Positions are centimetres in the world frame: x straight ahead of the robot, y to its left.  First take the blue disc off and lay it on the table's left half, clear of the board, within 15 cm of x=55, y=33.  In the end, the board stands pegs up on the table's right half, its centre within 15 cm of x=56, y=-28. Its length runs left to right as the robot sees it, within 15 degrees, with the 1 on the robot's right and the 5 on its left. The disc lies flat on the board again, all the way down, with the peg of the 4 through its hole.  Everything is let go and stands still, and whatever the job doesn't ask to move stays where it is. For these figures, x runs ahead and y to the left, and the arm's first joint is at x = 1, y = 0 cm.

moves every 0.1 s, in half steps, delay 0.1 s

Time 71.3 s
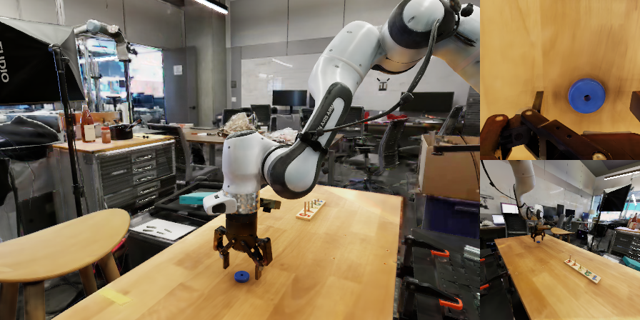C512 R499608408500600499586500449088e590468418

hold
hold
hold
hold
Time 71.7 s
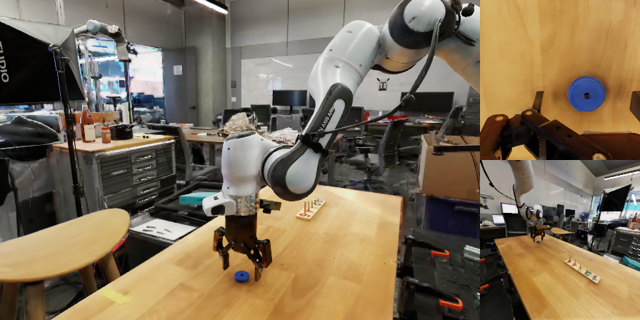C512 R499608407500600500585500448088e589468417

hold
hold
hold
R502500501500498500460
R503500503500498500460
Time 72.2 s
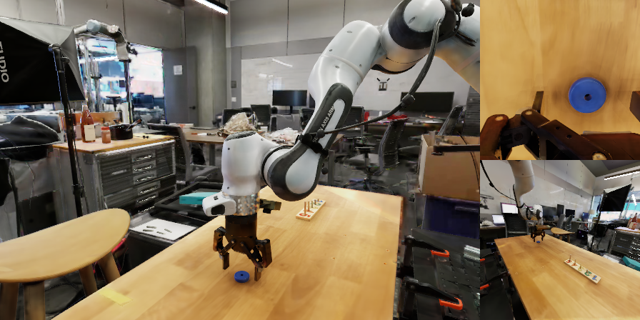C512 R499608408500600500585500448086e589468417

R503498503500500500460
R504498501498500499460
R504498501498500499460
R504498501498500499460
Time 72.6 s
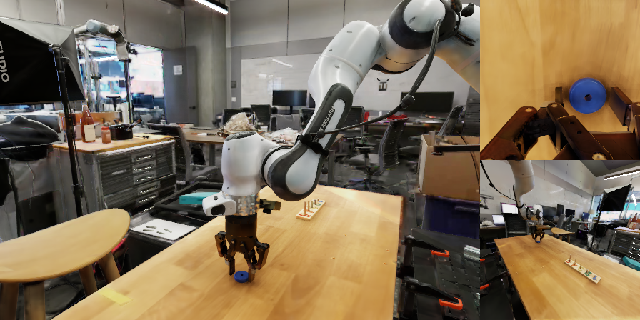C512 R499608408500600500586500448042e589468417

R504498501498500499460
R504498501498500499462
R504486501498500499462
R502474499498500499462
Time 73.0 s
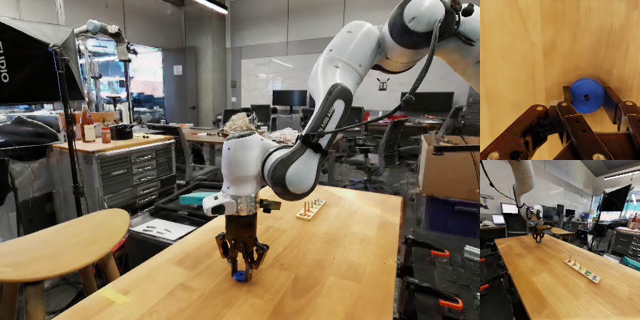C512 R499608408500600500585500448038e590468417

R506440502
R509406505
R524380524
R540366541
